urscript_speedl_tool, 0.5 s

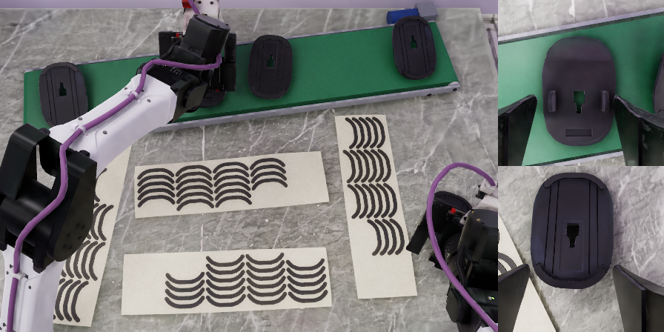R 356 816 215, 29 69 67, 92 0 -40, 86. L -71 789 529, 1 65 76, 100 0 -1, 78. Camera 863, 2 92 39, 100 -2 0

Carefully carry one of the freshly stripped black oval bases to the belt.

speedl(in_tool([0.000, 0.000, 0.000, 0.00, 0.00, 0.00]), a=5) # right
rq_move(0) # right
speedl(in_tool([-0.002, 0.000, 0.000, 0.00, -0.01, 0.00]), a=5) # left
rq_move(21) # left
